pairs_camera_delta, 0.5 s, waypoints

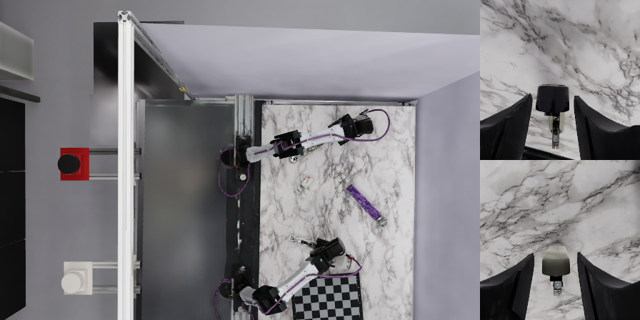R 358 391 1885, 40 11 91, -24 97 -1, 48. L 425 -116 1894, 15 -11 98, 55 83 0, 47. Camera 1995, -3 0 -100

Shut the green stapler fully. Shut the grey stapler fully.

R: position x=+2 y=+0 z=+1 rotation rx=+0.1 ry=+0.0 rz=-0.1 grip=-1 | L: position x=+4 y=-1 z=+6 rotation rx=-4.6 ry=-5.5 rz=+1.7 grip=+1
